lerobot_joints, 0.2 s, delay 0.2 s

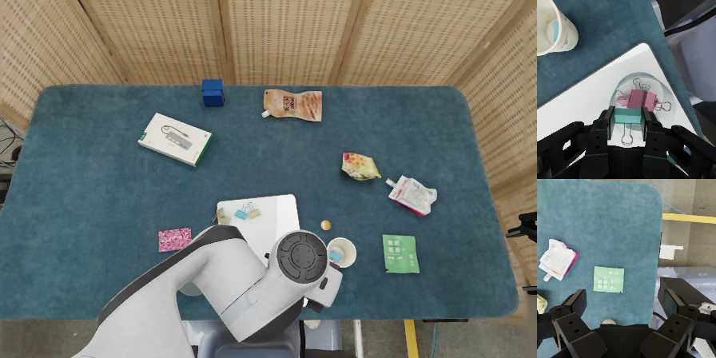R joints -27 -31 -10 -146 -5 115 7, 299 -485 302, 0 0 -100, -100 -8 0, 85. L joints -30 -3 -20 -151 -3 148 22, 274 -80 116, 0 0 -100, -91 42 0, 29. Camera 218 -25 869, 36 -1 -93, 3 -100 2
{"right_j1.pos": -27.5, "right_j2.pos": -30.8, "right_j3.pos": -10.1, "right_j4.pos": -145.8, "right_j5.pos": -5.5, "right_j6.pos": 115.1, "right_j7.pos": 6.8, "right_grip.pos": 100, "left_j1.pos": -30.4, "left_j2.pos": -3.1, "left_j3.pos": -20.1, "left_j4.pos": -151.0, "left_j5.pos": -2.6, "left_j6.pos": 148.3, "left_j7.pos": 21.7, "left_grip.pos": 34}

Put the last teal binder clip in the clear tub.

{"right_j1.pos": -27.5, "right_j2.pos": -30.8, "right_j3.pos": -10.1, "right_j4.pos": -145.8, "right_j5.pos": -5.5, "right_j6.pos": 115.1, "right_j7.pos": 6.8, "right_grip.pos": 100, "left_j1.pos": -30.6, "left_j2.pos": -1.6, "left_j3.pos": -20.5, "left_j4.pos": -154.3, "left_j5.pos": -1.5, "left_j6.pos": 152.9, "left_j7.pos": 19.3, "left_grip.pos": 0}
